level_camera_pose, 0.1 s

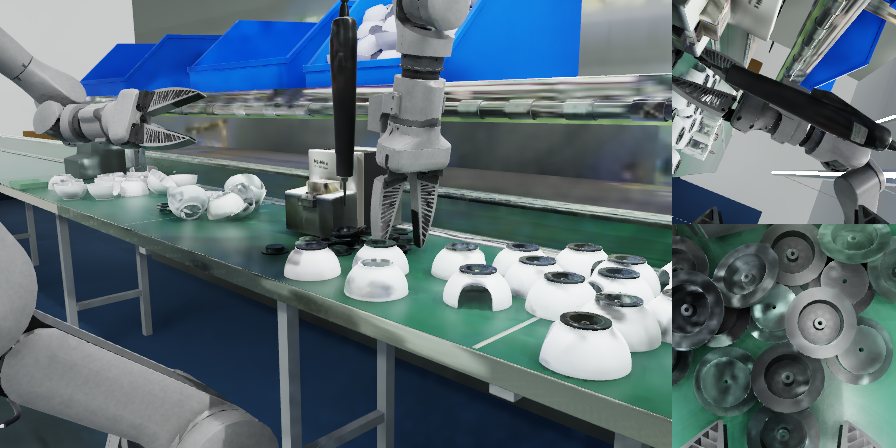R 92 204 865, -9 98 16, 87 0 48, 61. L -241 23 1012, 87 -5 -50, 17 -91 38, 69. Camera 224, 0 20 98, 100 1 0
R523551466491598516587500548061 L440506503587495450517409538069

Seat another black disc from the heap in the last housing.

R523551466491598516587500549055 L440506503587495450517409538070
